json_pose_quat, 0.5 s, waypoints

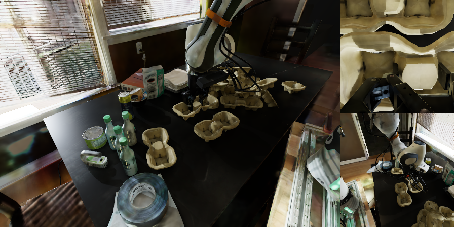R 501 -76 108, -3 0 -100, 33 94 -1, 57. Camera 199 506 540, 50 -64 -58, -80 -59 -4
{"arm": {"position": [0.501, -0.076, 0.108], "rotation": [0.017, -0.167, -0.986, 0.003], "gripper": 0.057}}

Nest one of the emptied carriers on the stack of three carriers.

{"arm": {"position": [0.405, -0.084, 0.115], "rotation": [0.016, -0.174, -0.985, -0.001], "gripper": 0.016}}
